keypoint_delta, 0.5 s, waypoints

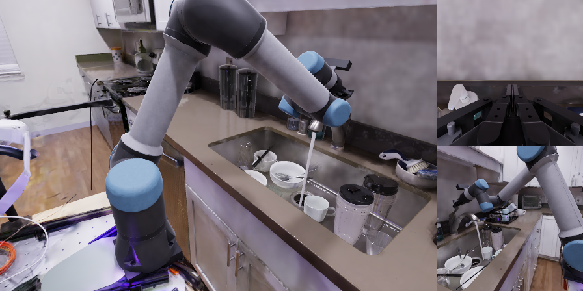R 471 249 895, 71 50 50, 57 0 -82, 1. Camera 482, 0 45 89, 100 0 0

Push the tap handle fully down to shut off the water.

R468463479477501533525501465
